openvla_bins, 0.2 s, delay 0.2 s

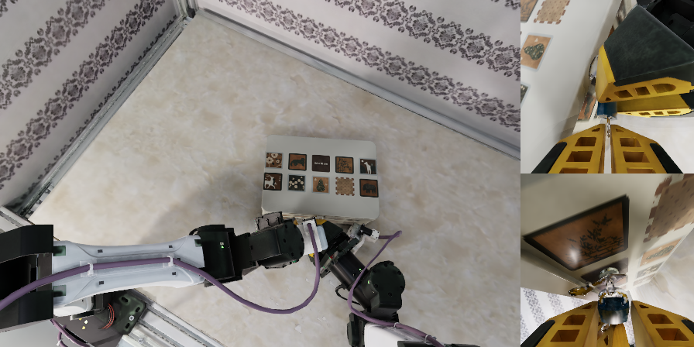R 104 114 695, -61 -67 42, -15 62 77, 23. L 70 116 684, 57 -11 82, 25 97 -4, 1. Camera 752, 1 -34 -94

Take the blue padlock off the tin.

128 128 128 128 128 128 45 128 129 128 141 126 133 0
